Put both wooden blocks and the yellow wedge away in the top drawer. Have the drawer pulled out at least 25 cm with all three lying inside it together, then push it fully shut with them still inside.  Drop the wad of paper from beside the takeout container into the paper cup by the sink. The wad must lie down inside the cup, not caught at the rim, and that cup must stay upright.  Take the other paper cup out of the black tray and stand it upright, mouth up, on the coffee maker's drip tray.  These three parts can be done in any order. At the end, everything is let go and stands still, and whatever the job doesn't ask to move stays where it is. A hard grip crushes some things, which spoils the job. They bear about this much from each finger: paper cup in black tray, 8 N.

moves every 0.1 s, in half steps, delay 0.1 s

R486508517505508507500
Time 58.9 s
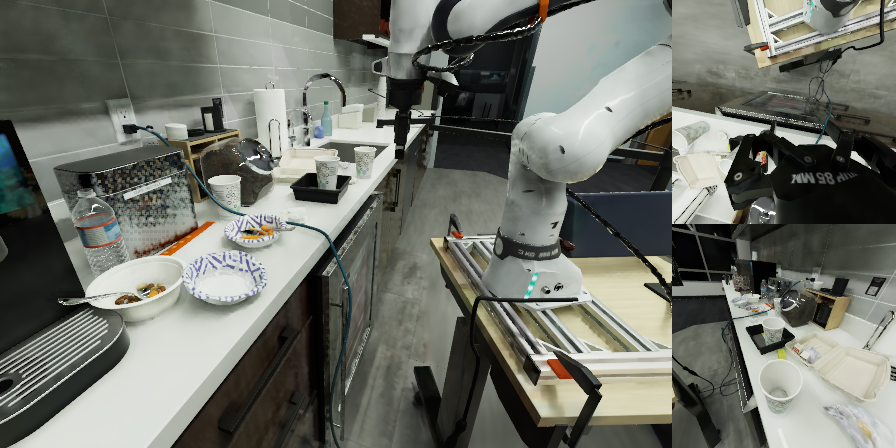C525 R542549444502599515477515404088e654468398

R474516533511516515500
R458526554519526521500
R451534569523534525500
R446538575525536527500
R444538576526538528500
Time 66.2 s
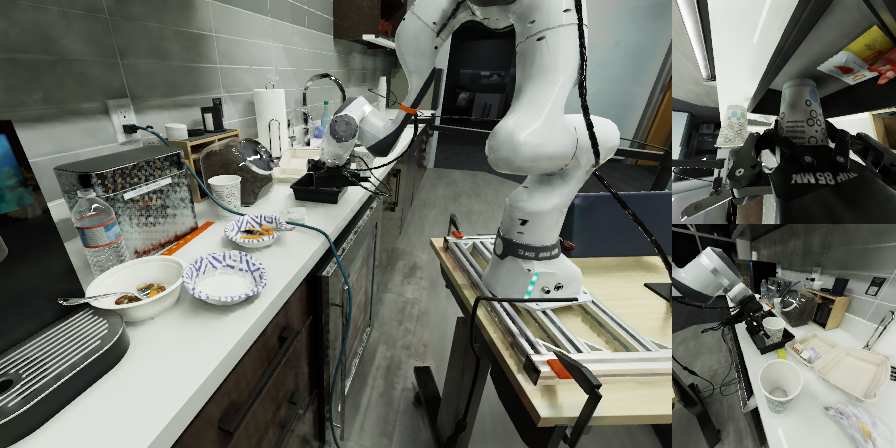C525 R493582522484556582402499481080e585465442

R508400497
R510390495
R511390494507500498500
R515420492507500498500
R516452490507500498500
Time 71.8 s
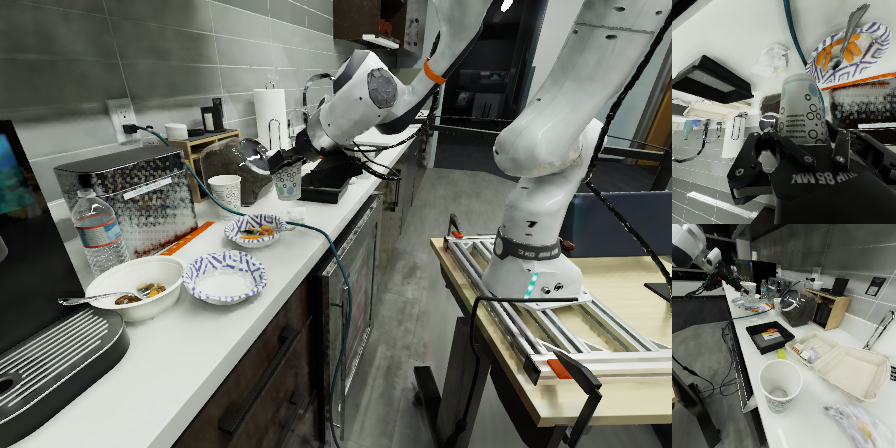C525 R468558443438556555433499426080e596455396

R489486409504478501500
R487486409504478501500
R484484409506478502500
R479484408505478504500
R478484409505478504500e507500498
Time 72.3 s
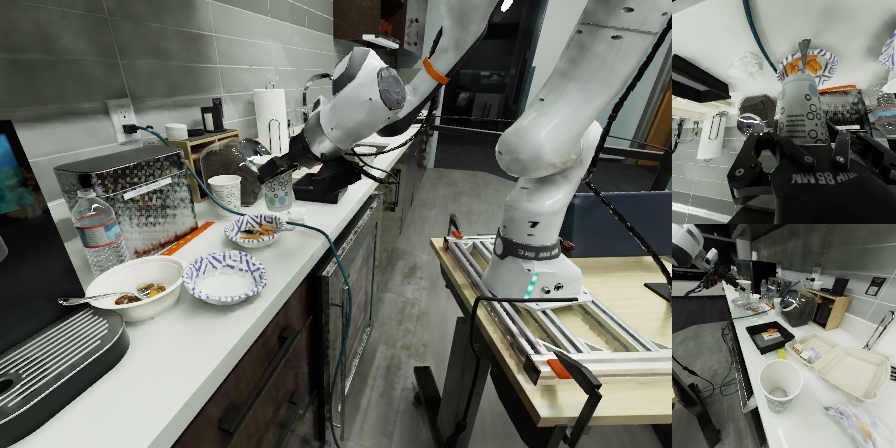C525 R464557424431556546445499417080e597455394

R475486410503478503500e503498505
R474490408503478503500
R471494411502478501500
R468498411503478500500
R465498412503478500500
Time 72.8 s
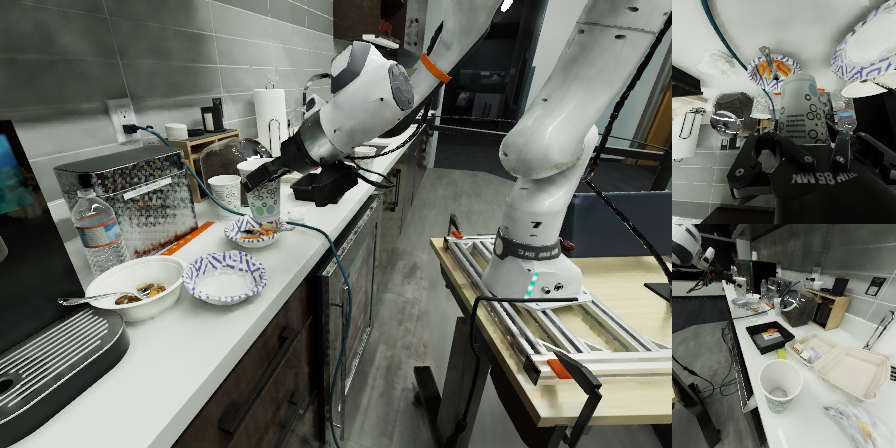C525 R460556405424555536456498410080e597455394

R465500412504478501500
R465500412506478500500
R464500410506478500500
R464500410506476500500
R462502409506476500500
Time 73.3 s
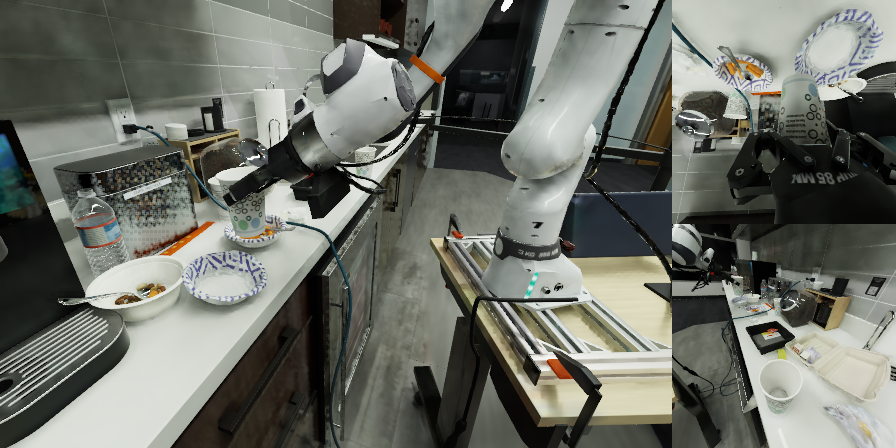C525 R455555389421555526467497406080e593455397

R461504411506476500500
R461506411506478500500
R462508409506476500500
R461510408506476500500
R461512408504476501500
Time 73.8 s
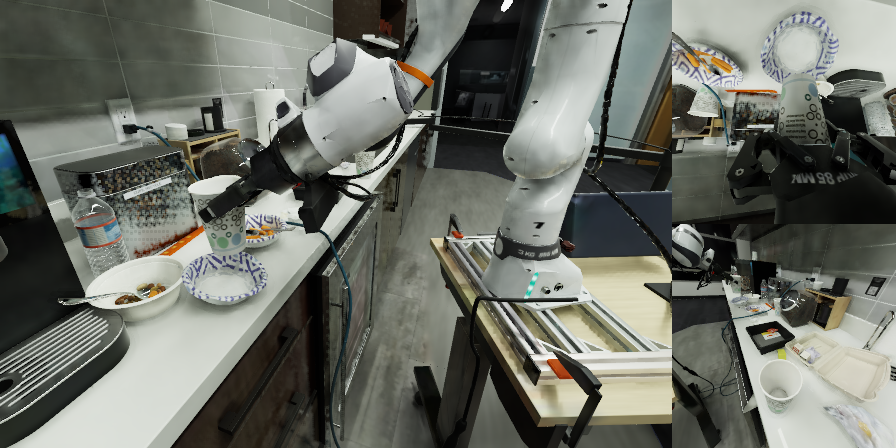C525 R450555372418555515480498402080e585456404

R459514406504476501500
R461518405504476501500e419534544
R461518405506476500500e419538535
R461520405506478500500
R461520408506478500500
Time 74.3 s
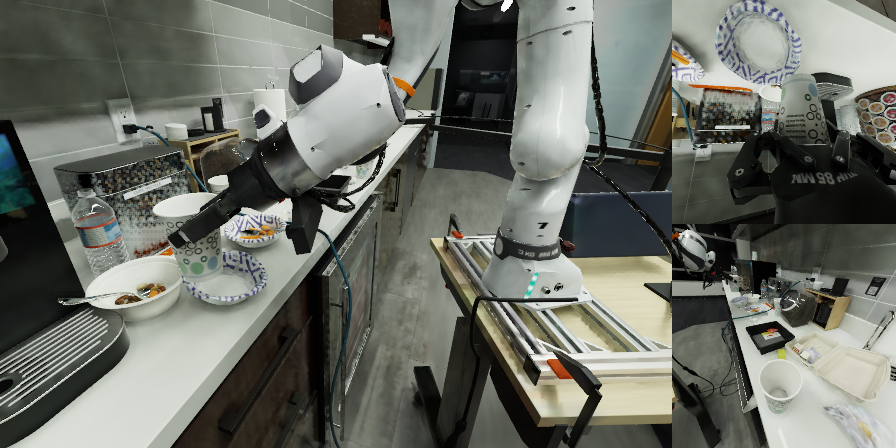C525 R445557354416554504494497400080e574460412

R463520418506480500500
R466518436506482500500
R469516447507486501500
R471514457506488502500
R476512461506488502500
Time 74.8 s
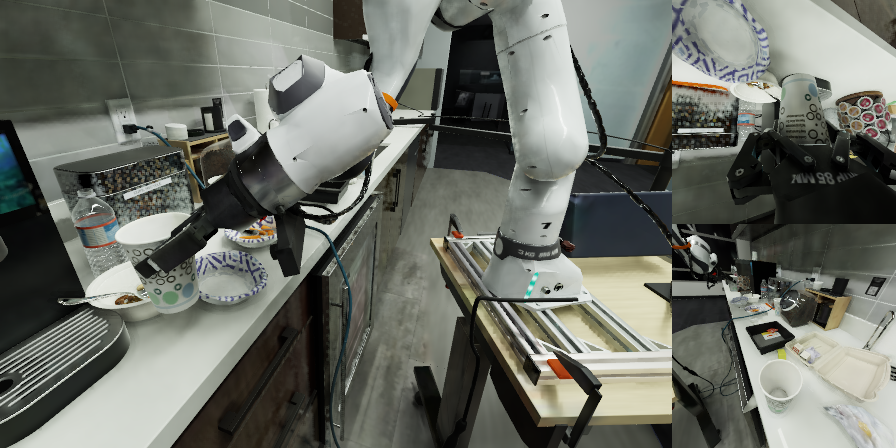C525 R441559340417555495504497400080e564466415

R479510466507490504500
R481508473509492502500
R483506477509492502500
R484504478507494504500
R485504481507494504500
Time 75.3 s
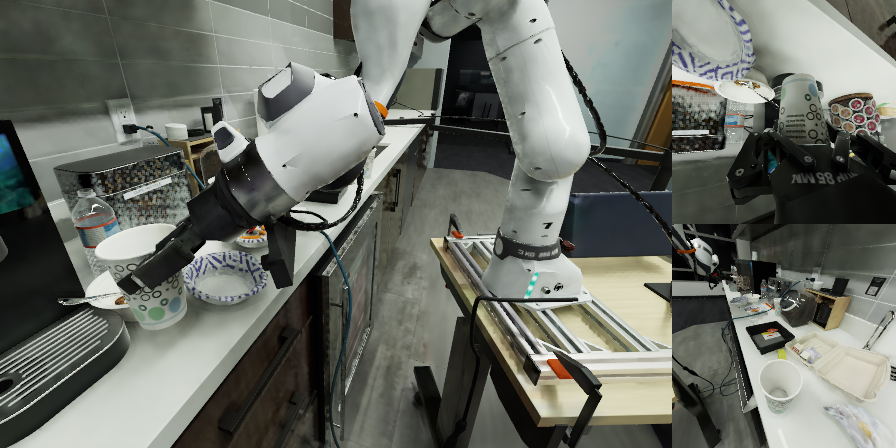C525 R439560334417555491509496400080e559470416

R485506481507494504500
R488504487507494504500
R488504492507496504500
R490502496507498504500
R491502498507498504500
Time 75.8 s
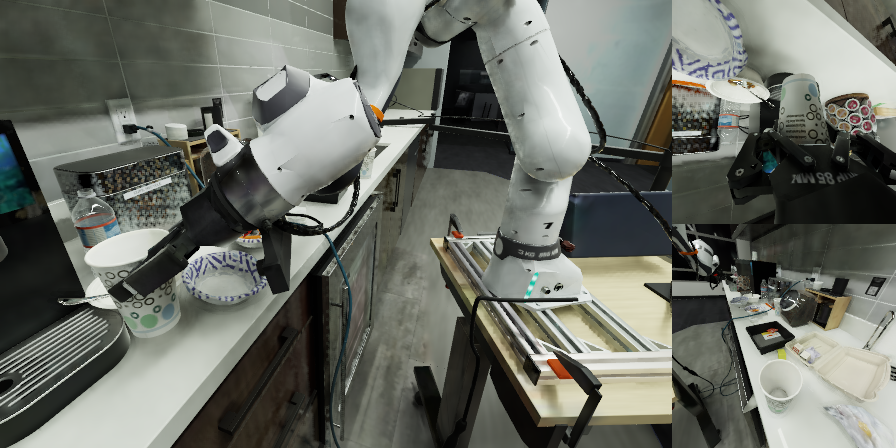C525 R438561332417555489511496401080e557471416

R493502499510498504500
R493502499510498504500
R493500499507498504500
R496500499
hold
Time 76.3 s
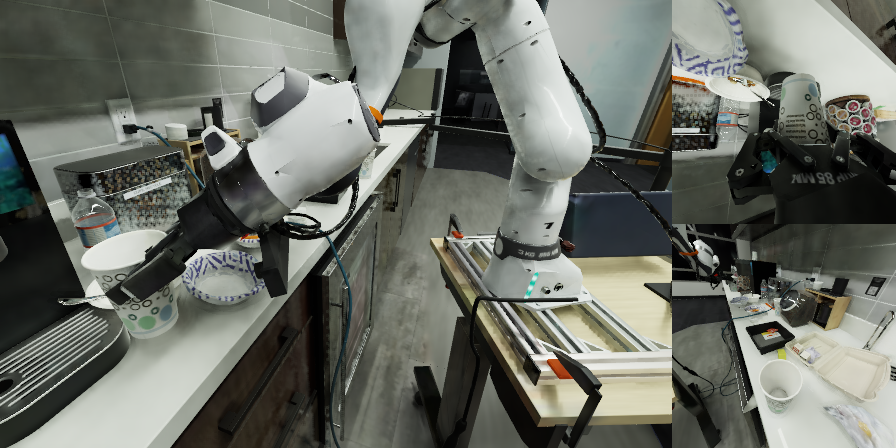C525 R437561331417554490512499401080e556472415

hold
hold
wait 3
R474514499
R449526495
R439532494
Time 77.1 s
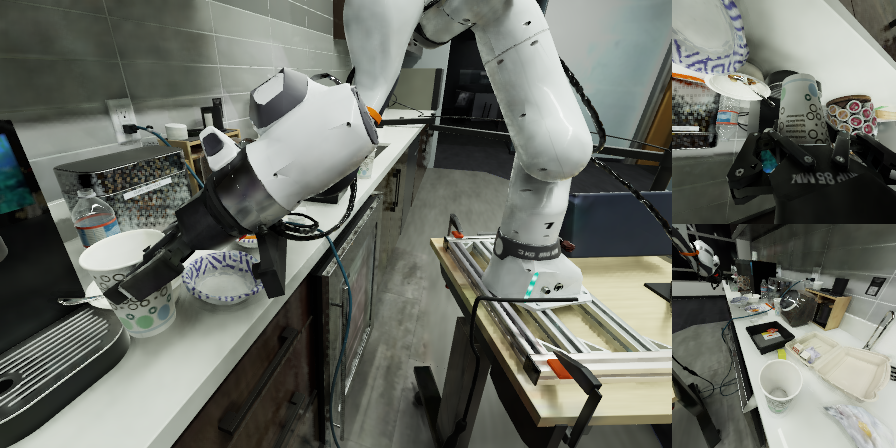C525 R436561332416554490512501401080e555473415

R424540487
R414542483
R421534484
R414528481
R412520482
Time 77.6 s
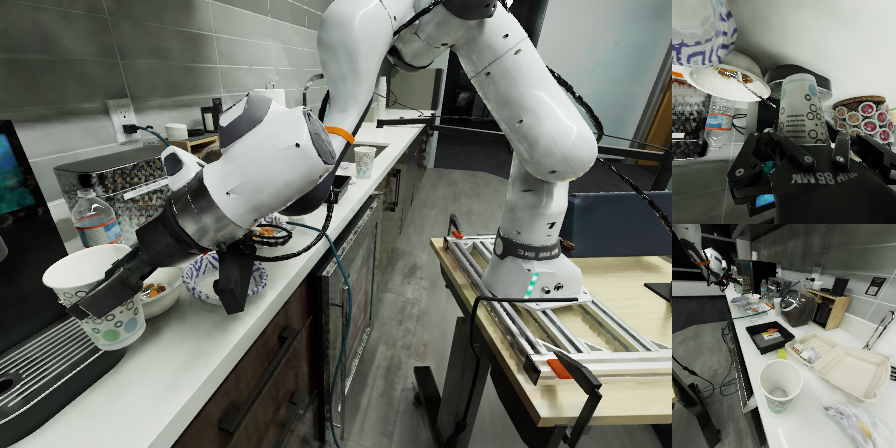C525 R422568331416554491512501401080e545483415

R425510483
R429506484
R439504484
R448502487
R455506488
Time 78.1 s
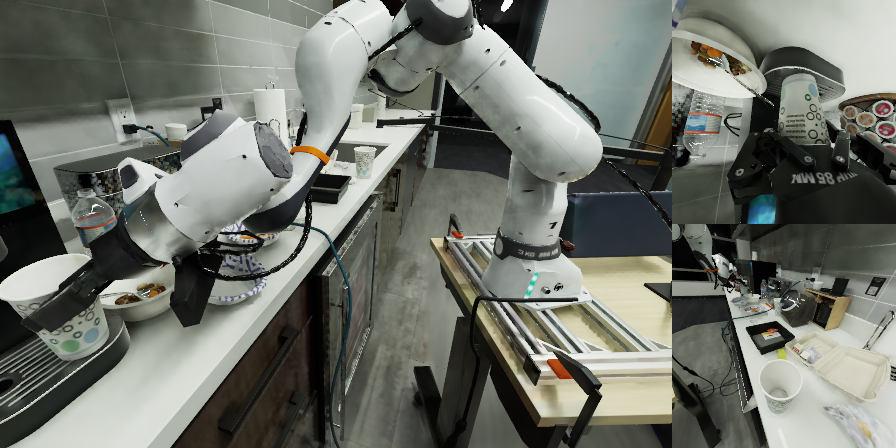C525 R411569330416553491512502401080e538492413

R464510490
R474508490495500496500
R484512491495498496500
R491512492495498496500
R492514493495498496500
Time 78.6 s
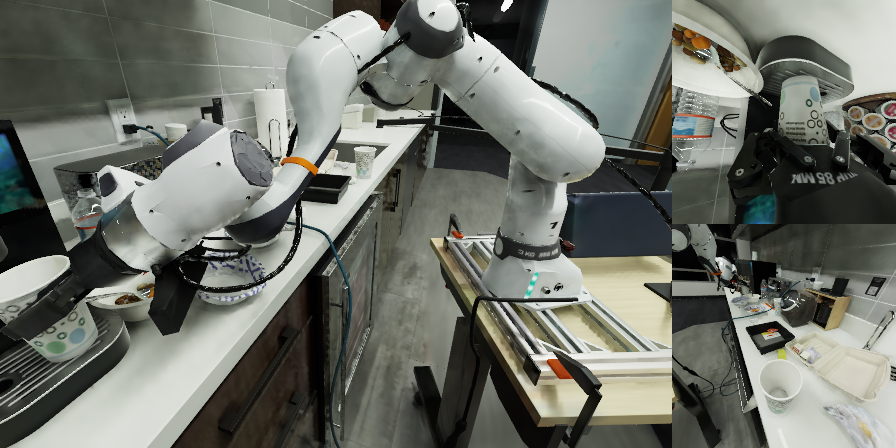C525 R406572329416553491511502401080e535497412

R494514495
R495508496
R500502497
R500496497496498499508
R501492498496498499508
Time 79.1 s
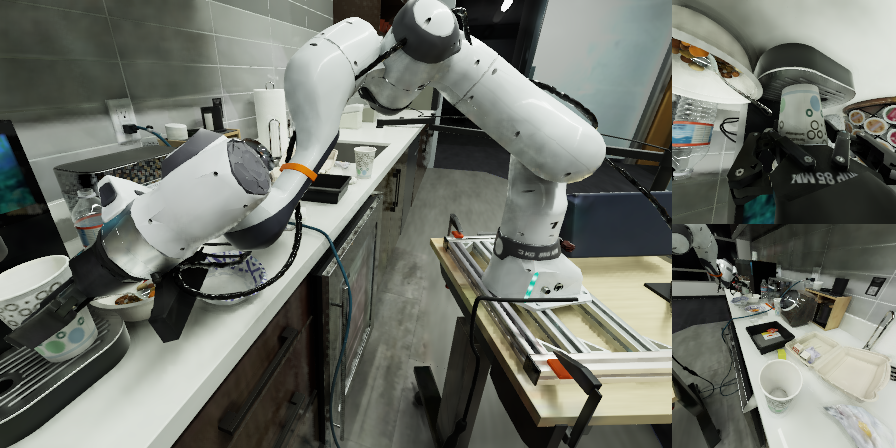C525 R405575329417554492511502401081e534499411

R501492498496498499507
R501492498
R501492498
R501492498
R501492498
R502494501
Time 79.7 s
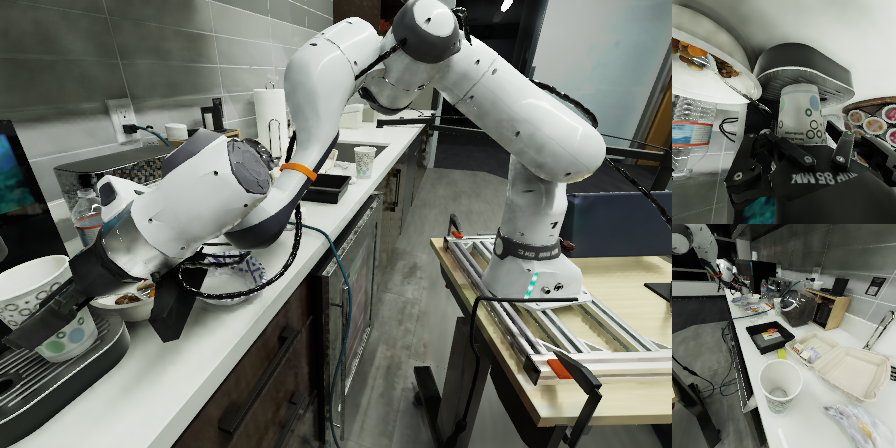C525 R405574329417554491512501401088e534499411

R502496504
R502498504
R502498504
R503496503
R503496503
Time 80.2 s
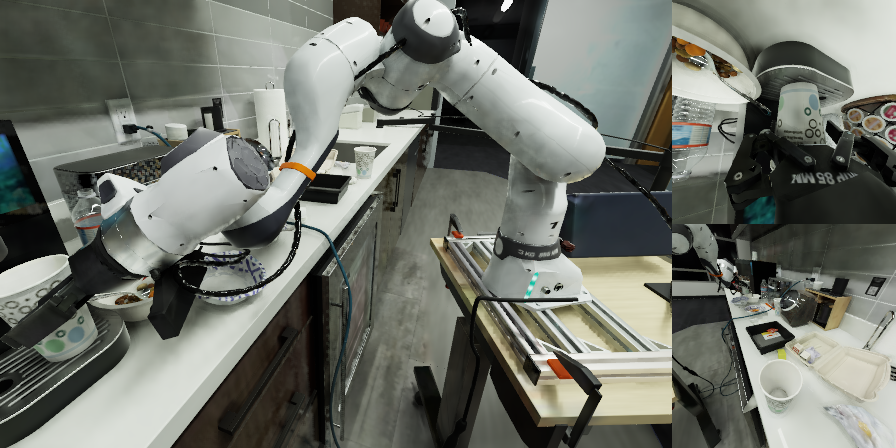C525 R405574329417555490512500401088e534499412

R503496503
R503498503
hold
hold
R504502501
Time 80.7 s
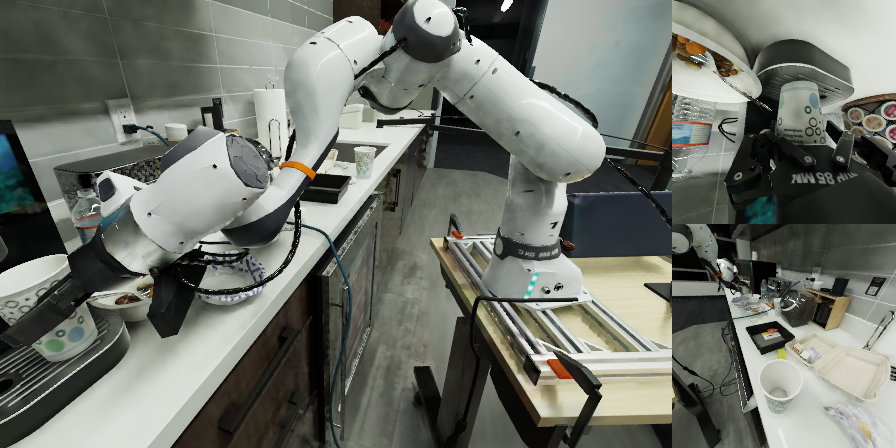C525 R405574329417555490512500401088e534499412

R504502501
R504502501
R503500500
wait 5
R511500502
R524500503
R533500505
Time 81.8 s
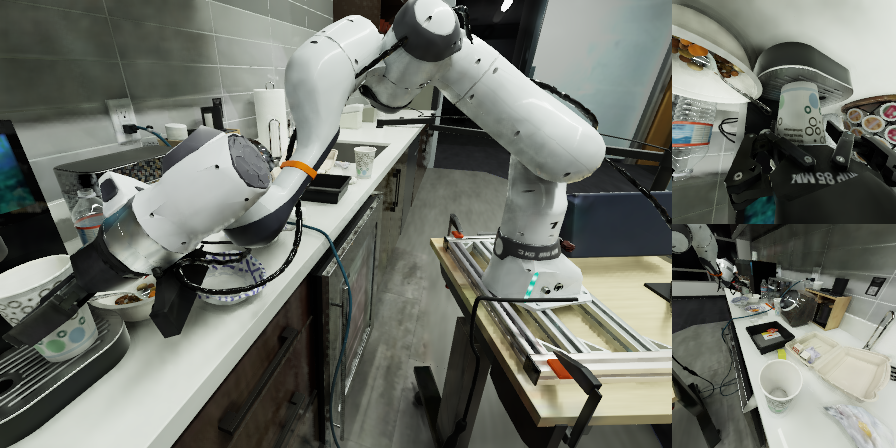C525 R406574329417555490512500401088e535498412

R539496504
R540494506
R542492507
R559490509
R577488509
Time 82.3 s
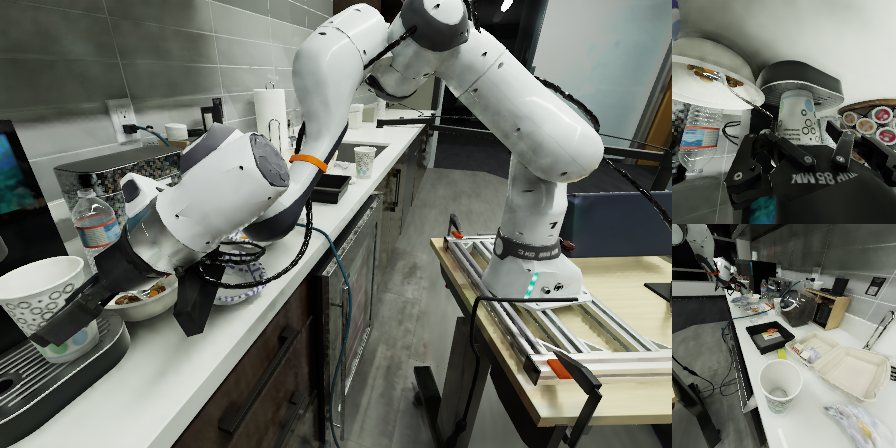C525 R413575330418556489512499401088e538493413

R573486508
R582484510502500507500
R586480511502502507500
R591480511503502508500
R596480512517496504460
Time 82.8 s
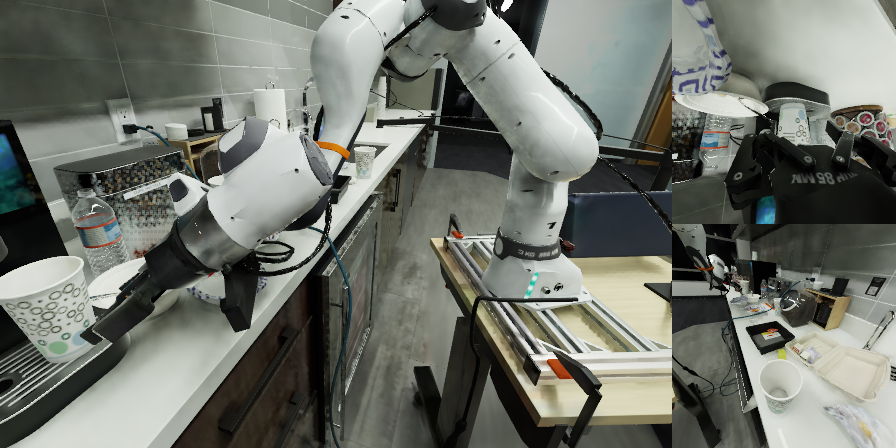C525 R427576331419557488513498401088e544484416

R597478510531490503460
R597476510540486503460
R598476509546484502460
R600476507548482502466
R598476506550482501475
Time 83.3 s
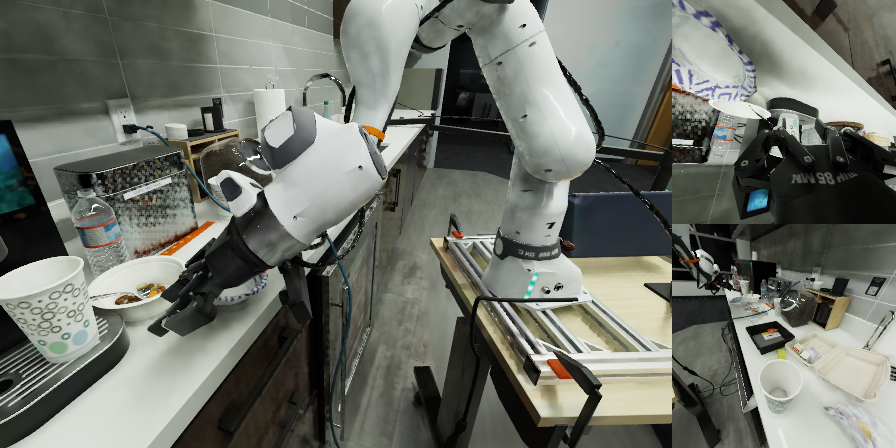C525 R445576333421561492520513403051e554473413

R597480507551480499485
R595480506552478501495
R593488506555476500500e582452452
R591494505555476500500
R582502503557476499500
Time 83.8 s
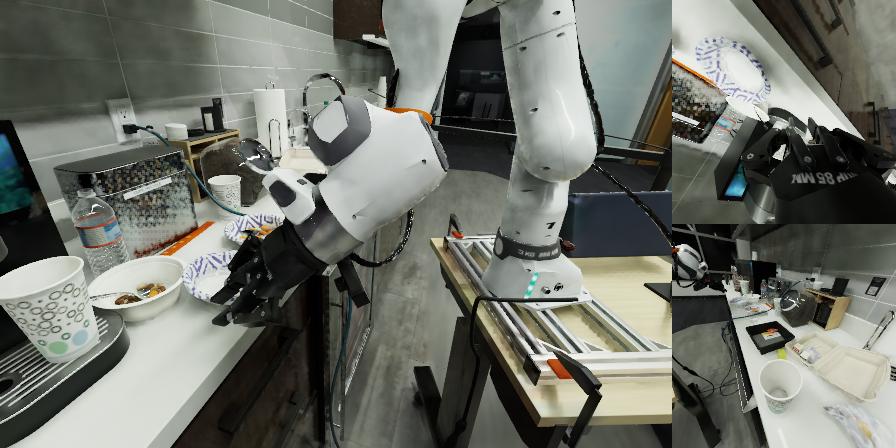C525 R463578336424566501532537413031e567464407

R574510500558474500500
R564526500557472499500
R557542499558472497500
R542560497555472495500
R529572494553472493500
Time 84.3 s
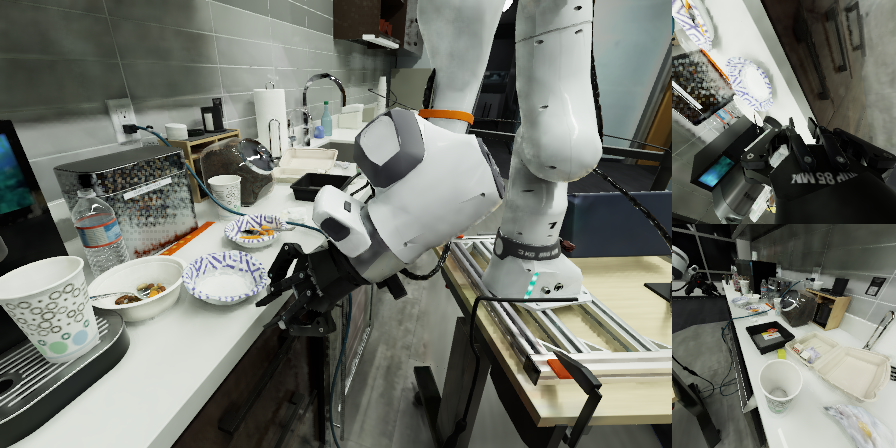C525 R477584341425565513543562434031e573461402

R516586488549474492500
R506596481546474490500
R497604476545472488500
R494608473545472488500
R484604467535476490500
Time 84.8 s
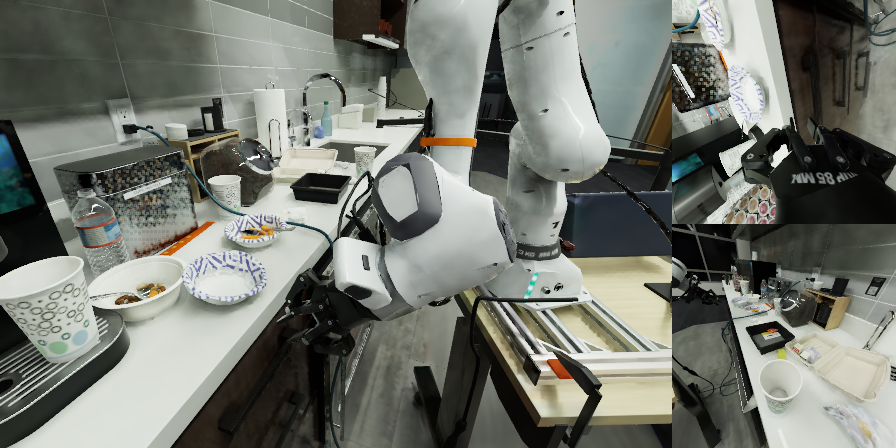C525 R482598348427563525552576460031e563466401

R477596462524480494500
R473586458517484496500
R473572458513486498500
R476558455510486498500e442562479
R477548453508488499500
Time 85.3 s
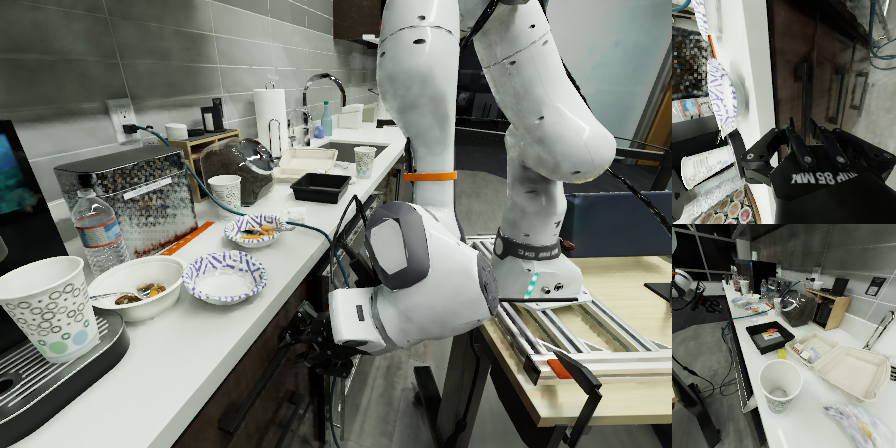C525 R481613350427563529557578474031e551476399

R477538453506488500500
R480532453504490501500
R481530455503490503500
R481528455503490503500
R481530455502490501500
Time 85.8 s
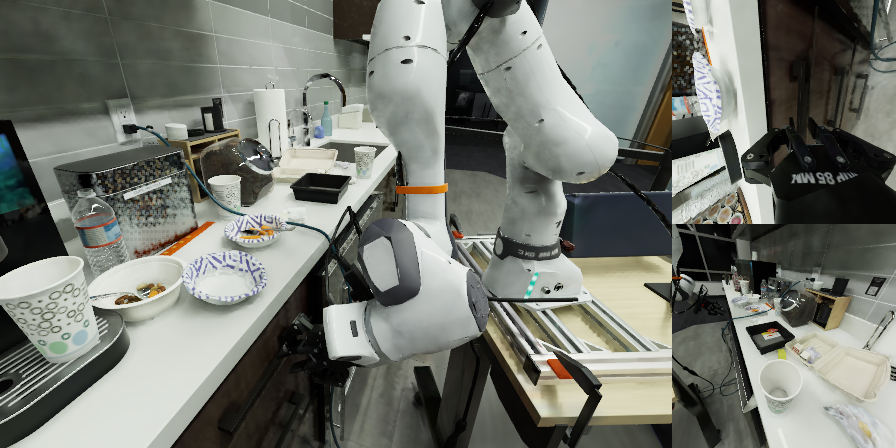C525 R480618350428562529558578476031e547481398

R483530456502492501500
R484524454502492501500
R487518454502492501500
R488514453502492501500
R488512453502492504500
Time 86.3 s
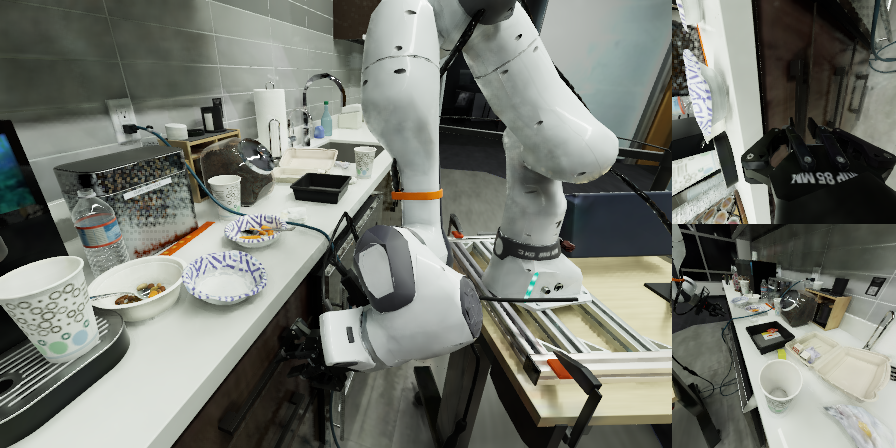C525 R479621351428563529558578476031e545483398

R490510454502490504500
R490510454503490503500
R493512462502494501500
R495510475
R496508486
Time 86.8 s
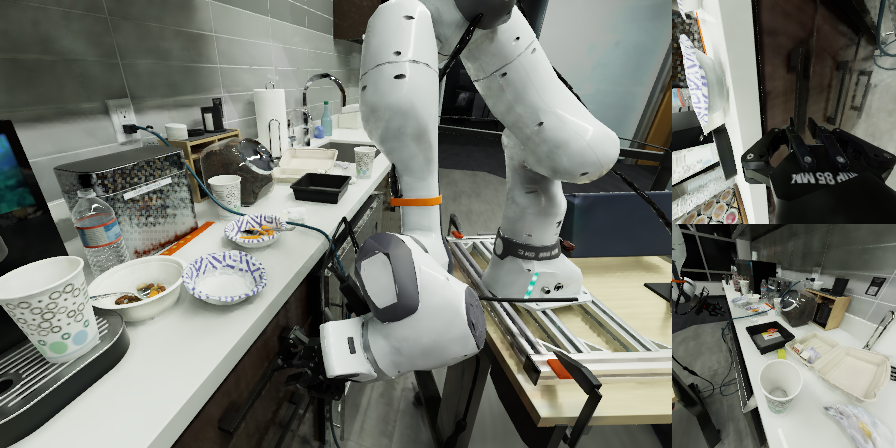C525 R478621346426561527557579478031e544484396

R498502496
hold
R500494503
R502494504
R502494504
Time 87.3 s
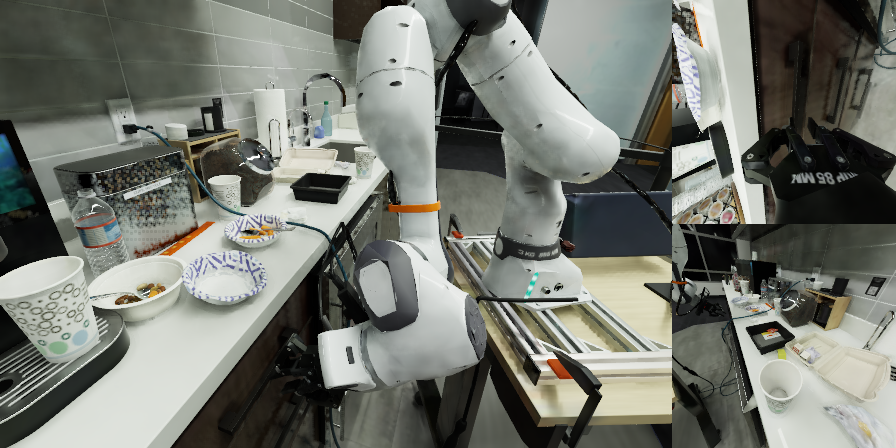C525 R477623344426562527558579479031e542487396

R502496507
R503496505
R503496505
R505498504
R506498502
